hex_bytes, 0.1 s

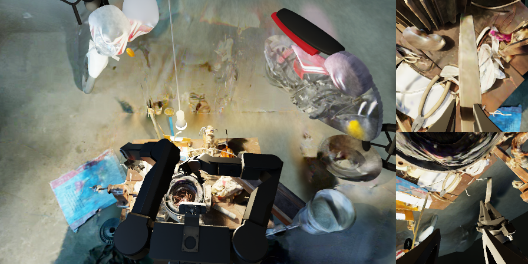R -74 1113 491, -60 79 12, -62 -38 -68, 45. L -330 1239 536, 25 91 -32, -72 -4 -70, 16. Camera 1446, 1 84 54, 100 -1 0

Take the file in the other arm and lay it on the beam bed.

7AC8338958337C67778E77EE7F77C18287D17A7E62
